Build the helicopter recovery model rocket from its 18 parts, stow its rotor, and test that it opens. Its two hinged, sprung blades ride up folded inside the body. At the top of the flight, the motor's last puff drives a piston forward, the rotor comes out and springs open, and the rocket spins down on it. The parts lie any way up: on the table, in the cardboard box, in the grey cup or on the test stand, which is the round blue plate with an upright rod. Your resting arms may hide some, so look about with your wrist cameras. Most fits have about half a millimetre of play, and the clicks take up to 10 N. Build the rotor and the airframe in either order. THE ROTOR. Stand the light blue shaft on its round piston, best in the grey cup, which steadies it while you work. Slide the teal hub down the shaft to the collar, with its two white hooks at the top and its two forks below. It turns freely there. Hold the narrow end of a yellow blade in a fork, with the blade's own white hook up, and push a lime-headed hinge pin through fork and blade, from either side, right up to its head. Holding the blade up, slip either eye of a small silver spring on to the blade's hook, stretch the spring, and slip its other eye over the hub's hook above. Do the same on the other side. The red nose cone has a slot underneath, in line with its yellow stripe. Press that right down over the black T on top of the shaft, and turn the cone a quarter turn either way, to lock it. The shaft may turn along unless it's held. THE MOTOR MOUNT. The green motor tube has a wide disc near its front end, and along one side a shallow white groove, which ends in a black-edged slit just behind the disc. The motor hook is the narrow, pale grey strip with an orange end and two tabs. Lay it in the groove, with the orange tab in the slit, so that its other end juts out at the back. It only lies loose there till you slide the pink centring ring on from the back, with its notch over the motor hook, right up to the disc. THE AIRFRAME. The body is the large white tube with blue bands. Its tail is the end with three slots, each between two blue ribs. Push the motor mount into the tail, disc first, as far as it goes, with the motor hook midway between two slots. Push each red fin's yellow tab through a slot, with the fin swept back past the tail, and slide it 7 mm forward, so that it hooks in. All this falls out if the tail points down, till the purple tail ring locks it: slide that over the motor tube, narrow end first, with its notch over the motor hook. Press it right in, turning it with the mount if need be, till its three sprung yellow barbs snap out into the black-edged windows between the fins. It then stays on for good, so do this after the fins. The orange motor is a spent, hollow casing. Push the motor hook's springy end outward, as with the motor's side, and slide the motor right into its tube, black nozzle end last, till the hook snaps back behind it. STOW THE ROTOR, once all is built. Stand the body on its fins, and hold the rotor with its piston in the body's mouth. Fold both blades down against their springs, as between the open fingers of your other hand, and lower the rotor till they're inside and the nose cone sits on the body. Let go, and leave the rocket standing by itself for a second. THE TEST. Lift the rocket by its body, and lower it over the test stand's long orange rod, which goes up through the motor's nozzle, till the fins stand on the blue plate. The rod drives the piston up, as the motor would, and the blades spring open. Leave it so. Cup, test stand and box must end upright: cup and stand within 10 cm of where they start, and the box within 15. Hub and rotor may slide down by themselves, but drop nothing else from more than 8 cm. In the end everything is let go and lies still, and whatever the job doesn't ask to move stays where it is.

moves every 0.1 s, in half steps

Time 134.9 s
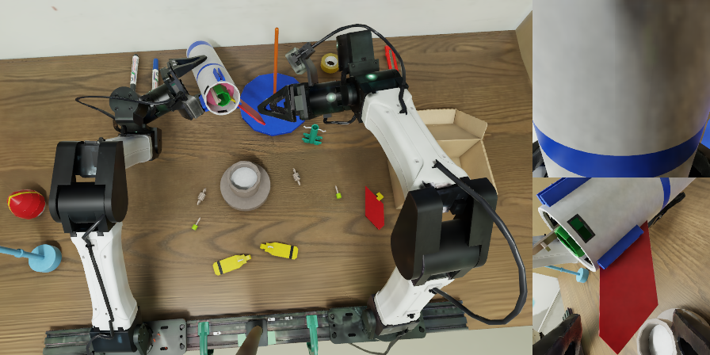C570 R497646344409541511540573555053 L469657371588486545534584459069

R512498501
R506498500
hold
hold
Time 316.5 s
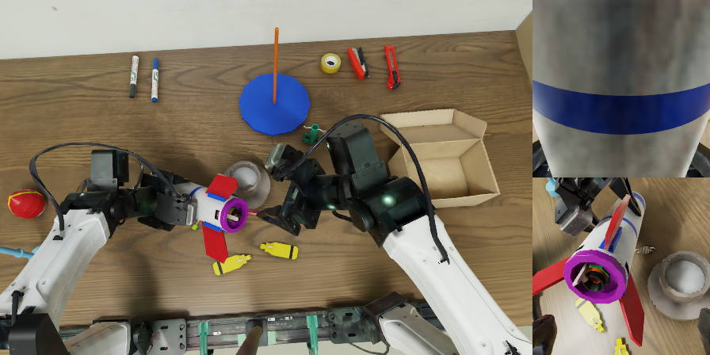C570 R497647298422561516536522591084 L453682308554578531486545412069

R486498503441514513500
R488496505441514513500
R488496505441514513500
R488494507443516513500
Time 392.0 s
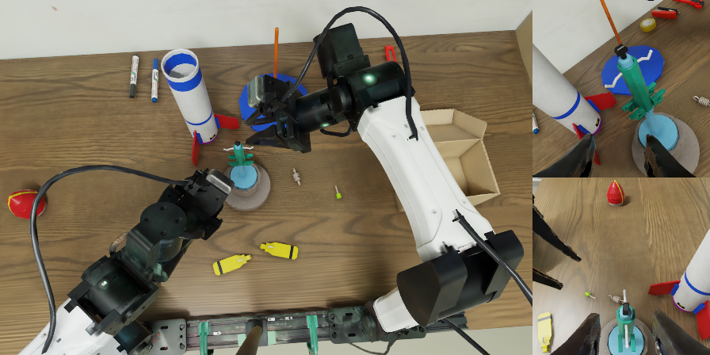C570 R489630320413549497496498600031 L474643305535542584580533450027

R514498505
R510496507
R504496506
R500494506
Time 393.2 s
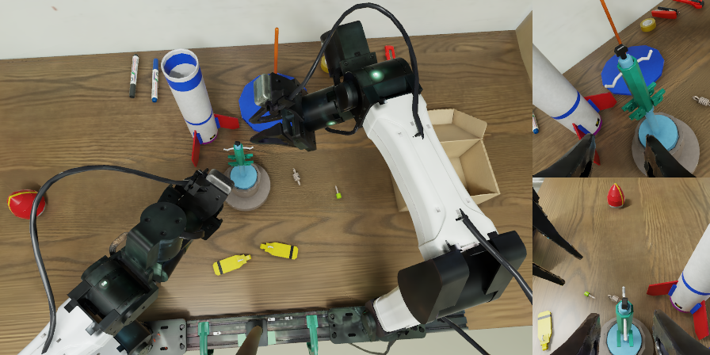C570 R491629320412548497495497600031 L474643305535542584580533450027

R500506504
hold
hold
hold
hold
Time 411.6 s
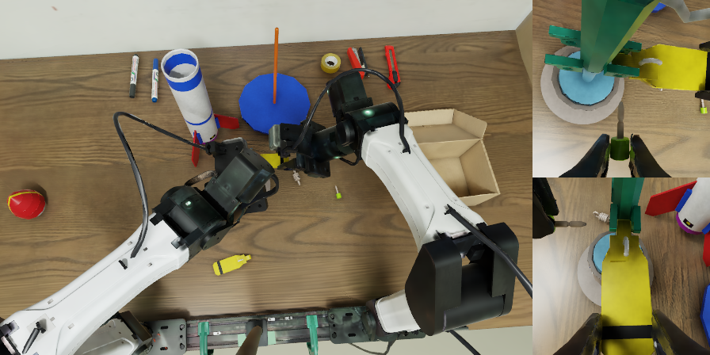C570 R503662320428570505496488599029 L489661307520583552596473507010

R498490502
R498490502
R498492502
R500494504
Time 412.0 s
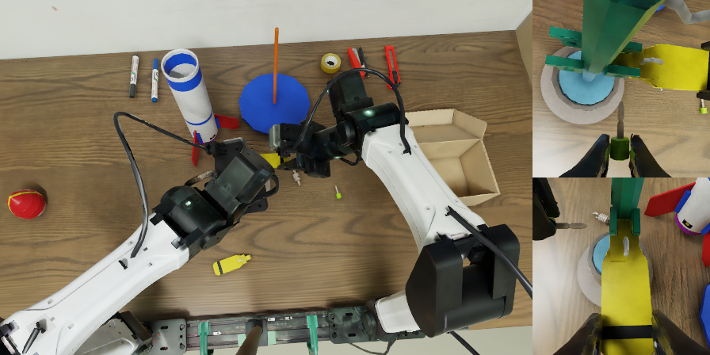C570 R503661320428569506496487599029 L489661307520583552596473507010

R500494504
R500496502
R500496504
R500496502
R500496502
R500496502
R500496502
R500496502
R500496502
R500496502
R500496502
R500496502
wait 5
L498500498502502506490
L496500498501502512490
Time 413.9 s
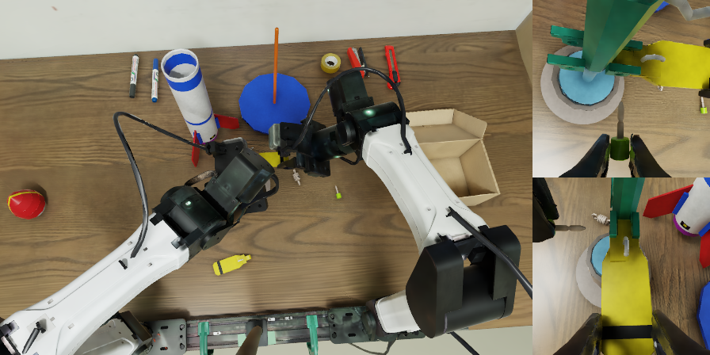C570 R503661320428569506496487599029 L489661307520583552596473507010

L498500498501506520490
L498500504503510524490
L495498510503508522490
L489498513503506518490
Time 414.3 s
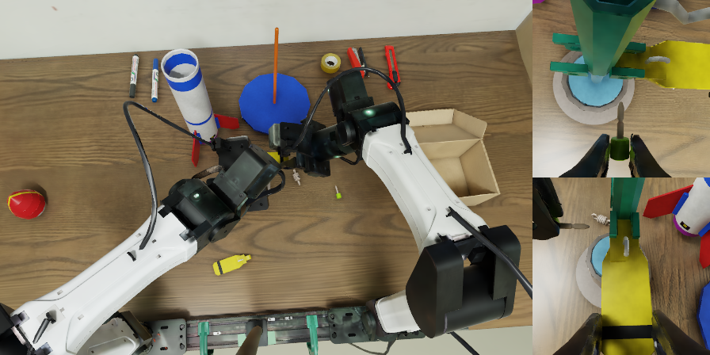C570 R503661320428569506496487599029 L489661308514585550598482504010

L487496515503502514490
L485498515503502512490
L485498513503500510490
L493500512502500506490
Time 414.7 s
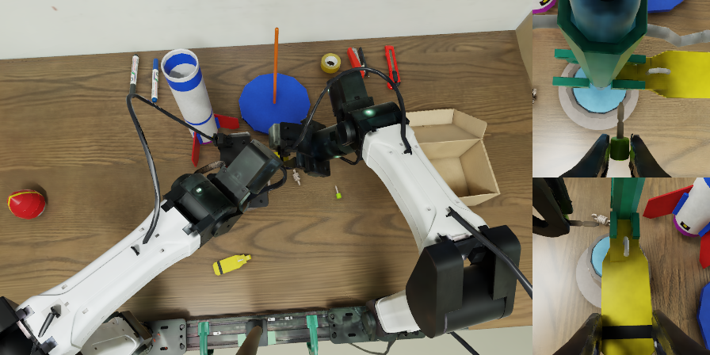C570 R503661320428569506496487599029 L488661309511586550599485503010

L501498510500502502490
L504500508
hold
hold
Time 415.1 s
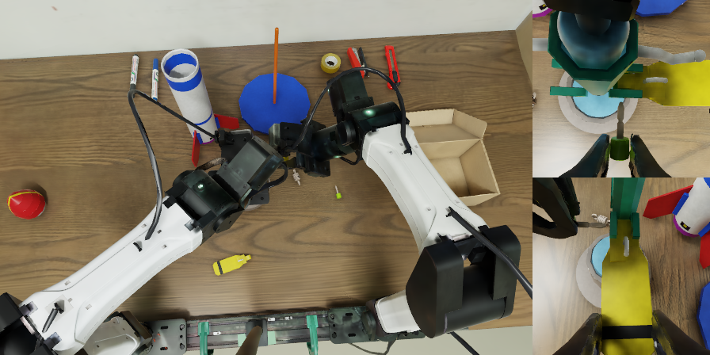C570 R503661320428569506496487599029 L488660310511586551599486502010

hold
hold
hold
L498502500
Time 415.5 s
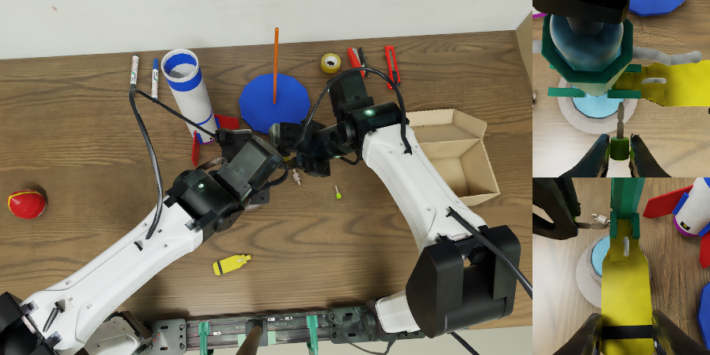C570 R503661320428569506496487599029 L489660310511586550599486502010

L498500506
L499500510
L501500512
L501500510
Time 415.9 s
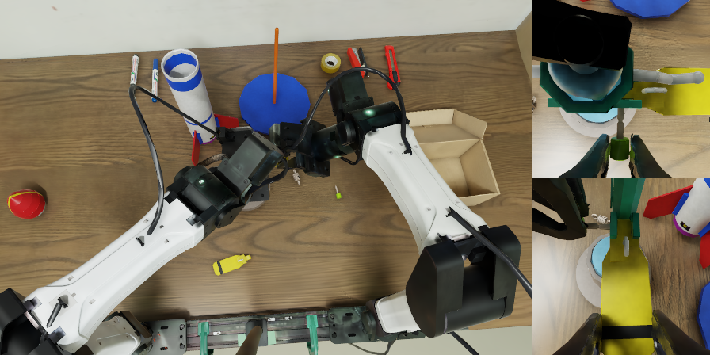C570 R503661320428569506496487599029 L488661312511586550599486502010

L500500506
L498500504
hold
hold
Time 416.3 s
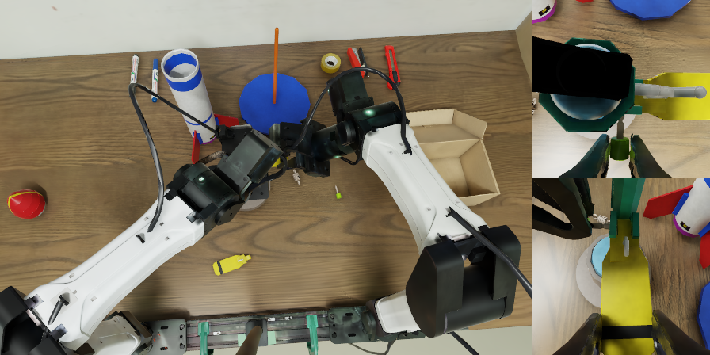C570 R503661320428569506496487599029 L488661313511586550599486502010

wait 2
R500500500500500500508 L500500502500500500508
L500500504
R498500494498498500500 L497498512502500500500
R495500490496496502500 L495494522504498500500
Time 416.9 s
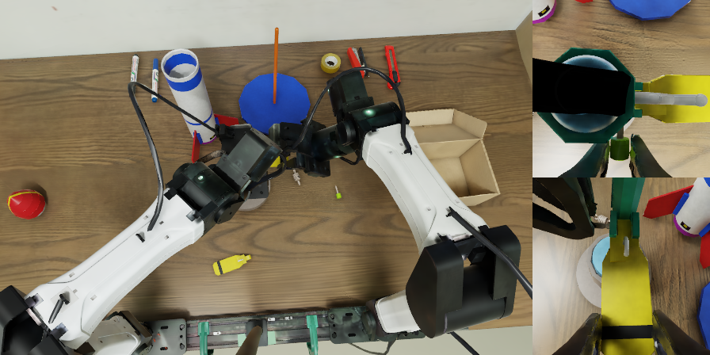C570 R503661320428569506496487599029 L488661313511586550599486501010

R493500486496494502500 L493492528506498502500
R491500482496494504500 L490490536508496502500
R487502477494492504500 L488490537510494505500
R485502473492492506500 L486488537512492505500
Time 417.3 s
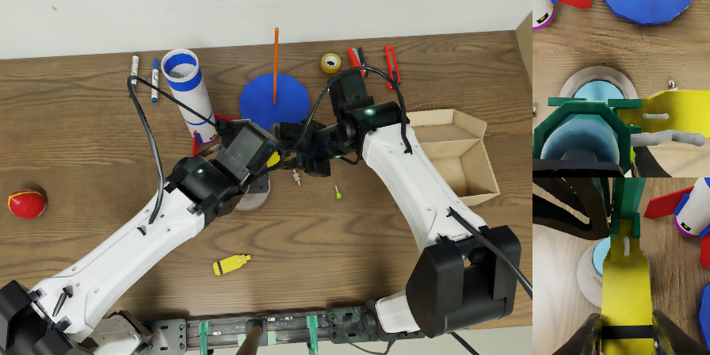C570 R503660320428569506495487599029 L488660315512586550599486501010

R483502471492490506500 L484484535512492505500
R482502469492490508500 L482484535514490503500
R485502473492492506500 L484486529512492503500
R487502477494492506500 L487488525510492503500
R489504481494494504500 L491490522508494502500
R493502488496496504500 L493494516506496502500
R493502490 L495494516506496502500
R494502494498498502500 L497496510504498500500
R498502500500500502500 L500498506502498500500
R500504502 L500500504
L500500504
R498504498 L500500504
R498504498 L500500504
R498504498 L500500504
R498504498 L500500504
R498504498 L500500504
R498504498 L500500504
R498504498 L500500504
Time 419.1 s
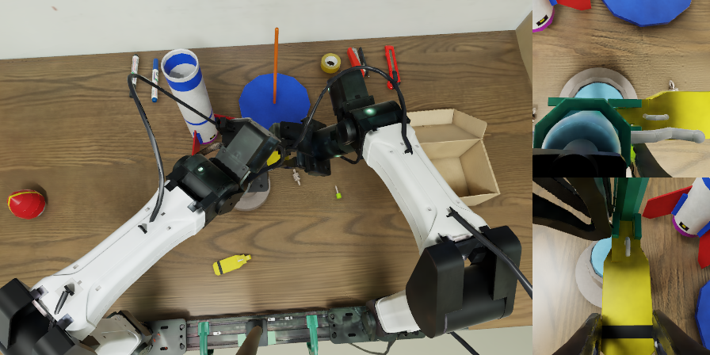C570 R503660320428569507496486599029 L488660316512586550599486501010

R498504498
R498504498
R498504496
R498504496
R498504496
R498504498
R498504496
R498504496
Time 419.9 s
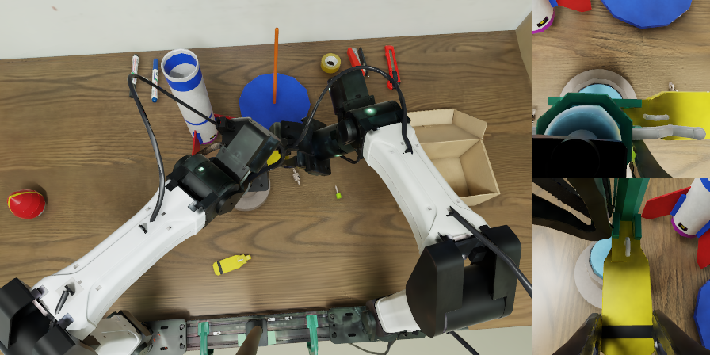C570 R503660321428569507496486599029 L488660316512586550599486501010

R500504496
R500504496
R500504496 L500500500498502500514
R500504496 L500500500500502500509
R500504498
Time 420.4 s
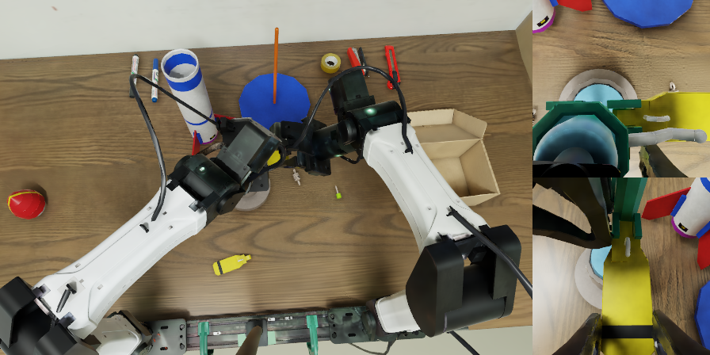C570 R503660321427569506496486599029 L488661316511586550599486501021

R500504498
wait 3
L497498490
L495496480502498500500
L493496474
L491496476
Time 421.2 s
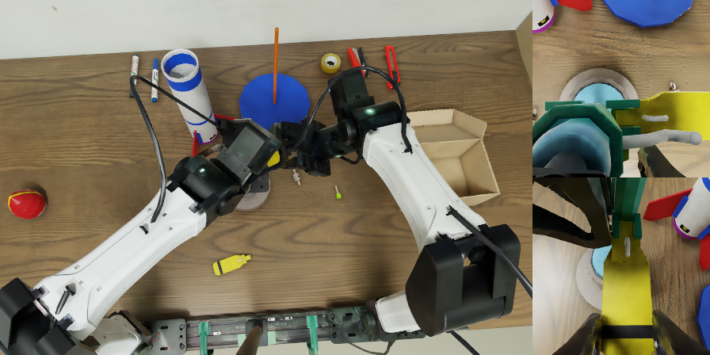C570 R503660320427568506495487599029 L488661316511586551599487501020

L491496474
L496500470
R502502502 L498502466
R502502504 L500502464496500498500
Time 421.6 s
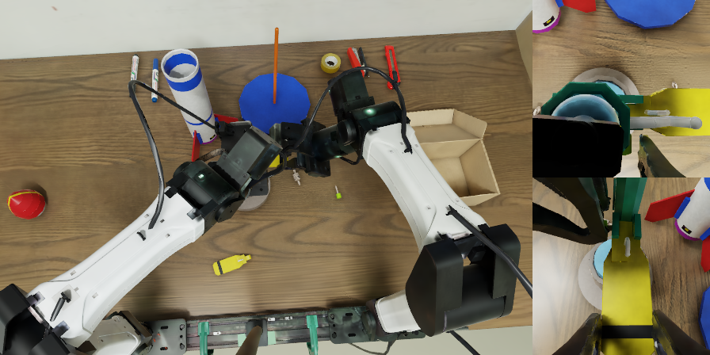C570 R503660320427568505495487599029 L488660315510585552599488502020

R502502504 L500502470
R502500504 L499502476
L499504478
L499504478
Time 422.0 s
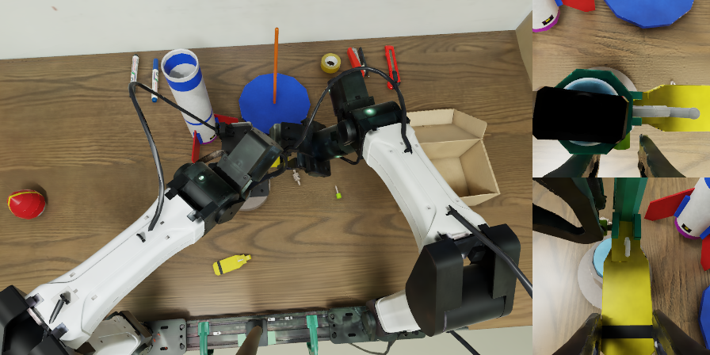C570 R503660320427568505495487599029 L488660314510585552599487502020

L499504476
L499504476
L499504478
L497504478
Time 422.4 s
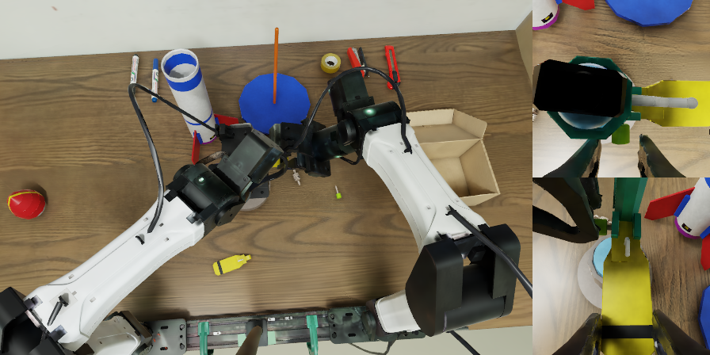C570 R503661320427568505495487599029 L488660313510585552599487502020

L499504484
L501504490
L502504494
L502504494
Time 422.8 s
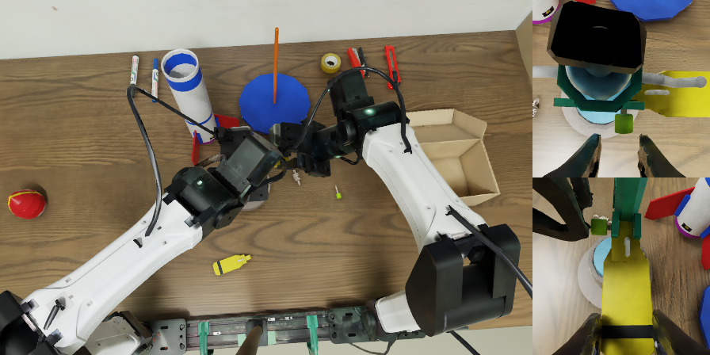C570 R503661320427569505495487599029 L488660312510585551599487502020

L502502496
hold
hold
hold
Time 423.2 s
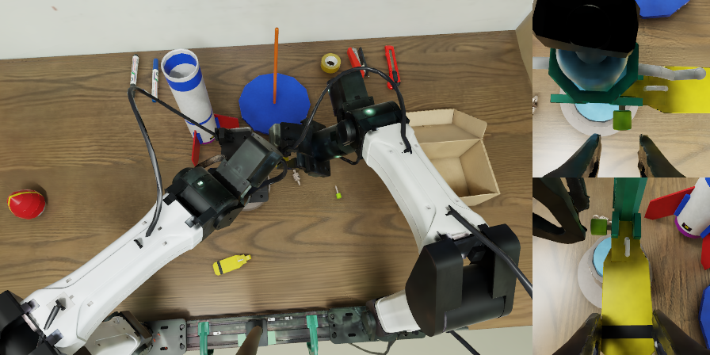C570 R503661320428569505495487599029 L488660311511586551599486502020

R502498502502500498490 L498500500500502500480
L498500500500502500480
L500498502
hold
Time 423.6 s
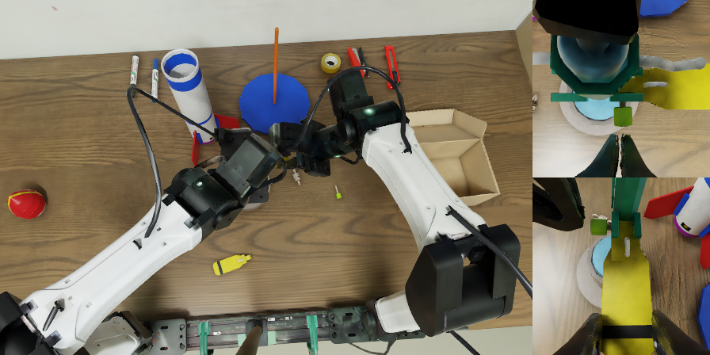C570 R503660320428569506495487599029 L488660311511586550599486502000

hold
hold
R498500496498500502490 L495500510
R496500492498498502490 L491502518502500498500
R495500488496496504490 L495498526504498498500
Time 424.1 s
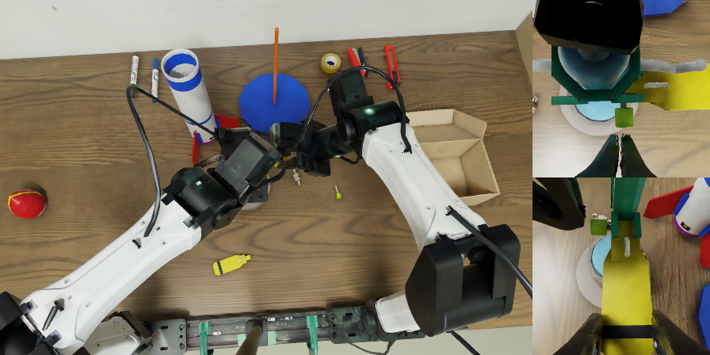C570 R503660320428569506495487599029 L488660312512586550599486501000

R491500482494494504490 L498498532506496500500
R489500477494492506490 L498496530506496502500
R485500473494490508490 L496492534508494502500
R483500471492490508490 L494490538510492503500
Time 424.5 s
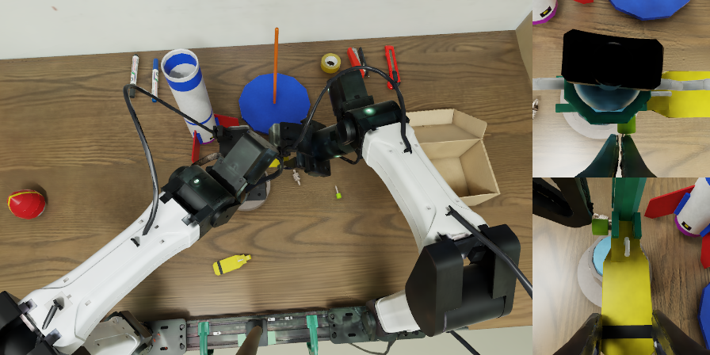C570 R503660320428569505495487599029 L487660312512585551599486501000

R482500467491488510490 L492488540512490503500
R484500469492490508490 L494490538510490503500
R484500469492490508490 L494490538510490503500
R485500475494490508490 L496492534510492501500
R487500479496492508490 L498492530508494500500
R489500483496494506490 L501496524506496500500
R493500490498496504490 L503500520504496500500
R492500492498496504490 L503500518
R494500496500498504490 L505502514502498500500
R496500500 L508504508500500500500
R500502500500500502490 L508506504
L508506504
L506506506
L504506508
L504506508
L506506506
L506506506
L504506506
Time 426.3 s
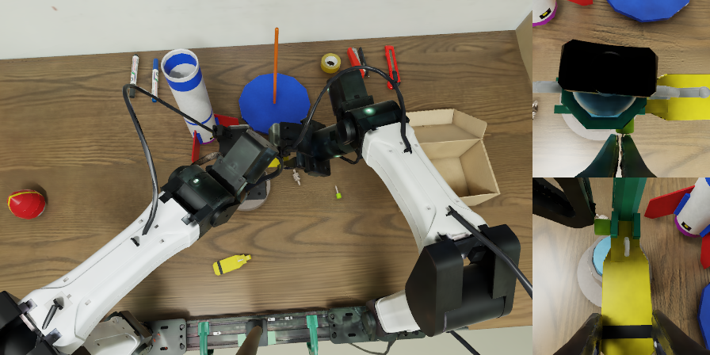C570 R503660320428569506495487599029 L488660313512585551599485501000

L502508506
L502506504
R500502496 L502506504
R500502496 L502504504
